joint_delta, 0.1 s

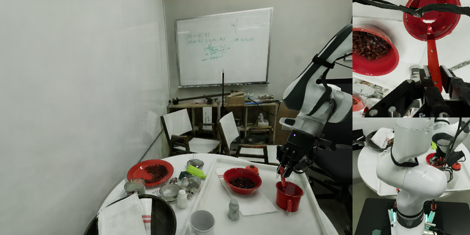R joints -21 7 0 -150 64 151 -127, 423 -114 166, 31 35 -89, -74 67 0, 17. Camera 430 563 563, 54 -80 -27, -83 -55 -6

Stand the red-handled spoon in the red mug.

R502499494500498498500484
